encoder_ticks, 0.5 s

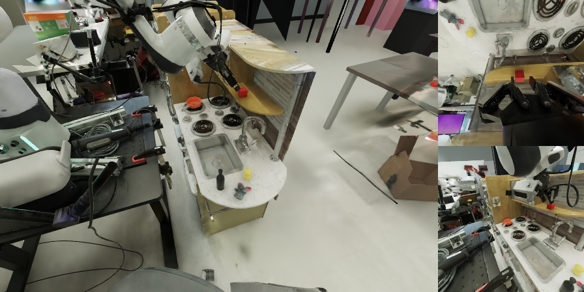R joints -19 32 16 -115 -95 177 86, 677 49 298, 57 1 -82, -1 100 1, 46. Camera 431 -603 662, 19 68 -71, 96 -27 0
1830,2409,2231,745,964,4057,3023,46

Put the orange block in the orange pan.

1842,2480,2229,815,978,4042,2997,46
